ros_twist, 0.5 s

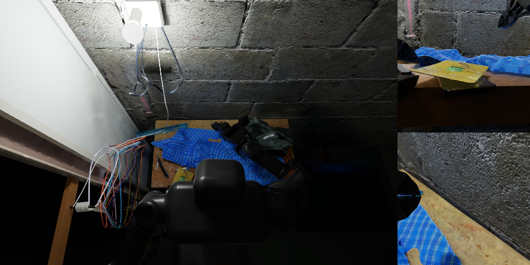R 478 -30 143, 56 48 -68, -52 -44 -73, 0. L 135 225 28, 97 -19 -17, -16 2 -99, 15. Camera -36 55 1306, 37 0 -93, -1 -100 -1

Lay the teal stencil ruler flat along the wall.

right_twist: {linear: {x: 0.000, y: 0.000, z: 0.000}, angular: {x: 0.00, y: 0.00, z: 0.00}}
right_gripper: {position: 0.000}
left_twist: {linear: {x: 0.037, y: 0.054, z: 0.101}, angular: {x: 0.01, y: 0.07, z: 0.11}}
left_gripper: {position: 0.017}
